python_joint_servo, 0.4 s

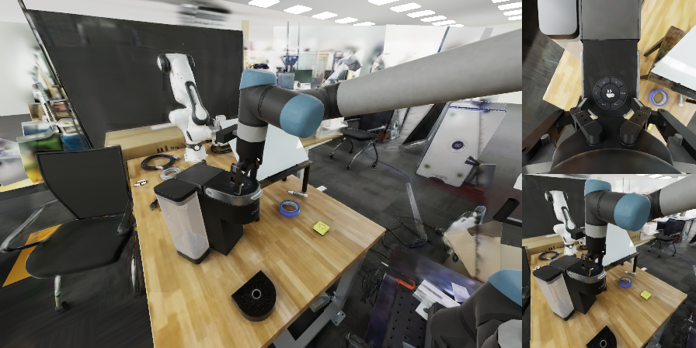R joints -183 -81 98 -116 -87 -18, 590 115 319, 17 5 -98, 26 -97 0, 85. Camera 241 422 620, 59 -64 -50, -74 -67 -1
arm.servo_j([-3.199, -1.412, 1.704, -2.030, -1.513, -0.317])
arm.gripper.move(0.085)

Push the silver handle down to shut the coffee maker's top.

arm.servo_j([-3.199, -1.417, 1.693, -2.014, -1.514, -0.318])
